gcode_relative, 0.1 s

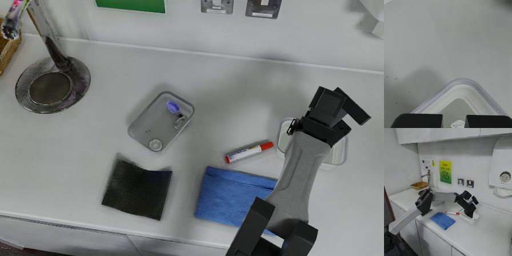R 585 -234 27, 49 -51 -71, -72 -70 0, 1. Camera 152 6 750, 49 11 -86, 21 -98 0

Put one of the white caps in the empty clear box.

G91 G1 X0.8 Y-0.2 Z0.5 A0.0 B-0.2 C0.0 S15.6
